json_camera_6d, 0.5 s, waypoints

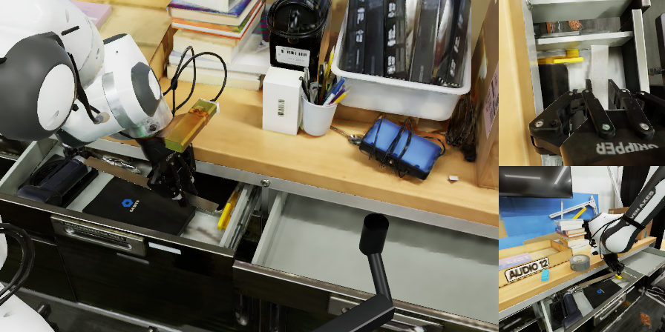R -124 61 1233, 35 80 49, -40 60 -69, 26. Camera 1204, 0 -71 -70
{"arm": {"position": [-0.124, 0.061, 1.233], "rotation": [0.848, -0.044, -0.529, -0.401, 0.600, -0.692], "gripper": 0.026}}

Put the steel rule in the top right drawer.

{"arm": {"position": [-0.129, 0.059, 1.219], "rotation": [0.860, -0.077, -0.505, -0.371, 0.585, -0.721], "gripper": 0.000}}
